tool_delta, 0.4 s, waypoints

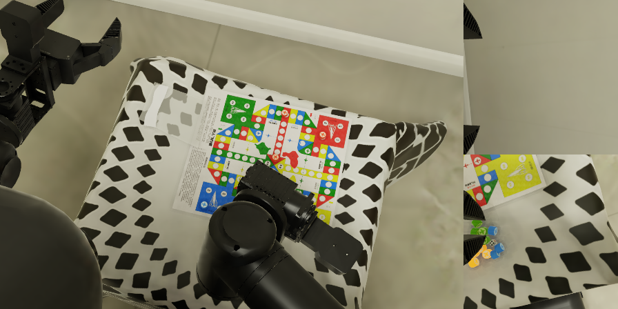R 59 929 211, 1 100 0, -56 1 -83, 17. L -219 784 554, 37 27 89, 92 0 -39, 94. Camera 967, 0 93 36, 100 0 0

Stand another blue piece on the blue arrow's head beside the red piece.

R520503511499499503501
